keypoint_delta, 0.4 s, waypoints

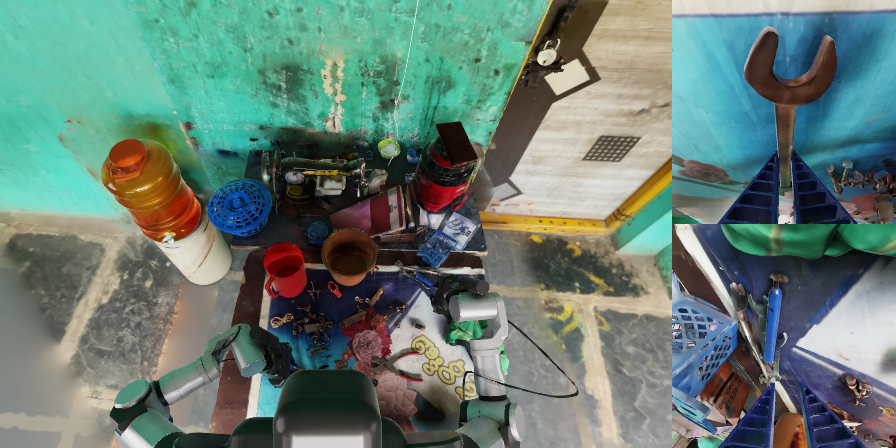R 293 1226 455, -11 88 47, -37 40 -84, 24. L -144 1292 224, 31 95 -2, 5 0 100, 13. Camera 1310, -1 87 50, 100 1 0

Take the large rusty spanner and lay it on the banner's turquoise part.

R518503512502502495504498503 L500501500502500515500499485
